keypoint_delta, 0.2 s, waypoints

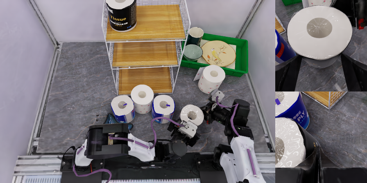R 251 853 377, -66 35 66, 73 8 68, 0. L 191 860 304, 55 14 83, 83 5 -56, 76. Camera 956, -3 87 49, 100 3 0

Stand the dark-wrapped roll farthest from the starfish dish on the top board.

R488434500490500487488503488 L503413503504490496506497499
